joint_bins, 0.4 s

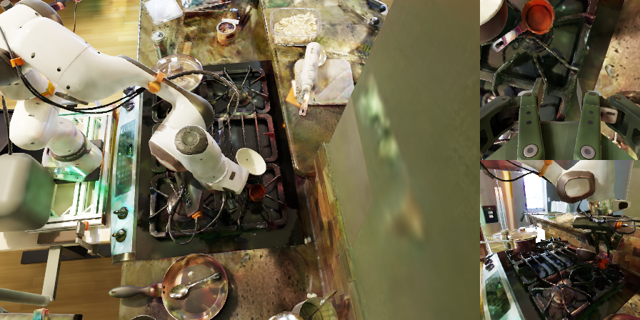R joints -4 9 -25 -118 12 138 -53, 557 -287 174, 21 -3 -98, 27 -96 9, 42. Camera 568 -634 1110, 2 45 -89, 100 -8 -1

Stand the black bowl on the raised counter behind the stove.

150 139 145 159 87 83 148 121
